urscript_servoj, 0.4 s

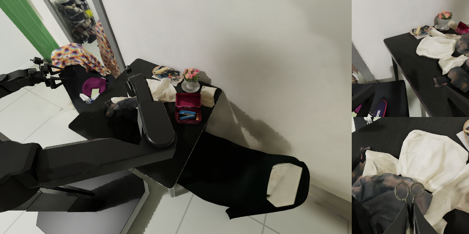R joints -72 41 83 -89 -75 12 52, 508 -120 184, 27 47 -84, 86 -51 0, 9. L joints -8 -57 -5 118 55 -4 -24, 394 281 208, 81 -47 -34, -50 -87 0, 92. Camera 129 -572 805, 46 25 -85, 48 -88 0
servoj([-1.2523, 0.7237, 1.4469, -1.5564, -1.3160, 0.2092, 0.9060]) # right
rq_move(232) # right
servoj([-0.1372, -0.9917, -0.0899, 2.0591, 0.9602, -0.0697, -0.4145]) # left
rq_move(20) # left

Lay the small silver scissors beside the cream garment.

servoj([-1.2291, 0.6115, 1.4045, -1.5734, -1.2914, 0.0677, 0.9581]) # right
rq_move(255) # right
rq_move(17) # left
